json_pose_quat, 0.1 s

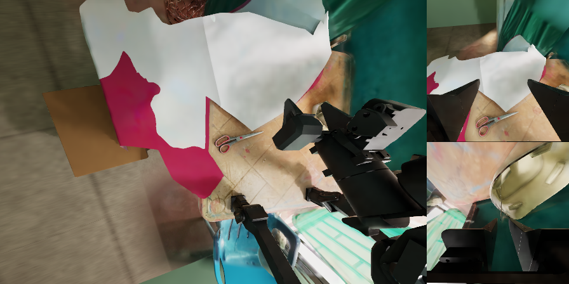R 139 -393 182, 1 -37 -93, 97 -20 10, 21. L 354 195 299, 79 -2 -61, -1 -100 2, 86. Camera 298 445 515, -7 -25 -97, 2 -97 25
{"right": {"position": [0.139, -0.393, 0.182], "rotation": [0.153, 0.767, 0.612, -0.113], "gripper": 0.021}, "left": {"position": [0.354, 0.195, 0.299], "rotation": [0.010, 0.897, 0.002, 0.441], "gripper": 0.086}}

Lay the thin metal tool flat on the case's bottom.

{"right": {"position": [0.137, -0.393, 0.182], "rotation": [0.155, 0.767, 0.612, -0.116]}}
